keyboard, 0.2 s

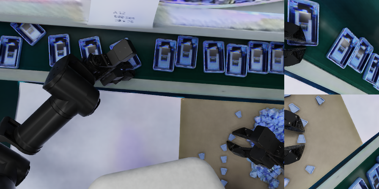R 296 942 20, -42 87 28, 57 1 82, 29. L -37 939 253, 47 85 25, 46 0 -89, 12. Camera 953, 0 98 17, 100 0 0

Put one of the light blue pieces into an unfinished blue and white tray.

R> d2 r1 x6 L> x3
